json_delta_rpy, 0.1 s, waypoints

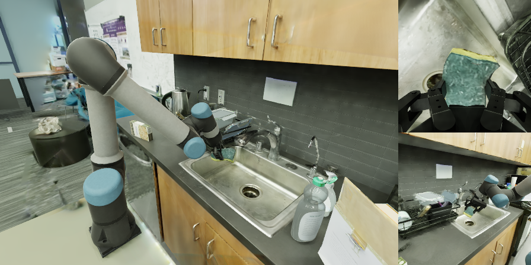R 535 -45 204, 49 0 -87, 69 60 39, 56. Camera -130 -598 695, 62 67 -41, 73 -68 0

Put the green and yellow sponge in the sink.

{"arm": {"position": {"x": 29.1, "y": -25.2, "z": -108.2}, "rotation": {"roll": -0.3, "pitch": -0.3, "yaw": -0.2}, "grip": 0.18}}
